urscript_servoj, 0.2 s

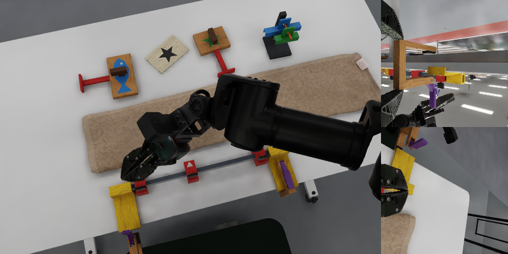R joints -51 -23 73 -86 -23 17 50, 360 155 87, -24 78 -58, 96 29 0, 0. L joints 33 38 -41 -81 110 -12 -64, 167 170 -18, 87 -49 1, 0 1 100, 81. Camera 170 50 856, 33 -8 -94, -23 -97 0
servoj([-0.8832, -0.3934, 1.2818, -1.4936, -0.4022, 0.2949, 0.8724]) # right
rq_move(255) # right
servoj([0.5690, 0.6629, -0.7080, -1.4163, 1.9191, -0.2180, -1.1115]) # left
rq_move(38) # left

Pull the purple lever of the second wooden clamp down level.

servoj([0.5603, 0.6664, -0.7045, -1.4208, 1.9245, -0.2135, -1.0997]) # left
rq_move(147) # left
